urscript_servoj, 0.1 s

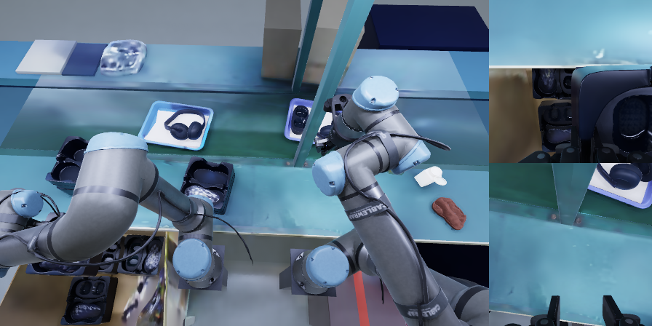R joints -62 -57 -110 -96 87 18, 319 -209 376, 17 -1 -99, 16 -99 3, 42. L joints 5 -104 -104 -62 92 95, 82 766 149, 0 -1 -100, 0 -100 1, 11. Camera -96 33 1068, 46 3 -89, 5 -100 -1
servoj([-1.0744, -0.9874, -1.9162, -1.6831, 1.5118, 0.3189]) # right
rq_move(131) # right
servoj([0.0802, -1.8065, -1.8094, -1.0879, 1.5997, 1.6501]) # left
rq_move(223) # left

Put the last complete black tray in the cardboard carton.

servoj([0.1898, -2.0131, -1.8821, -0.8148, 1.5991, 1.7698]) # left
rq_move(254) # left
